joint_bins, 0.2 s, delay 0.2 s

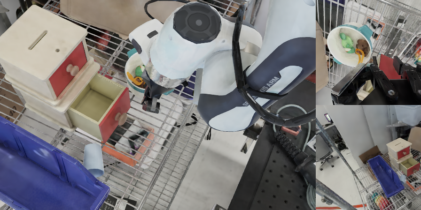R joints 3 30 -6 -129 -26 177 -1, 608 -9 101, 32 -8 -94, -37 91 -20, 39. Camera 356 389 864, 25 -43 -87, -87 -49 0

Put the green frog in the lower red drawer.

117 133 134 139 126 116 105 116
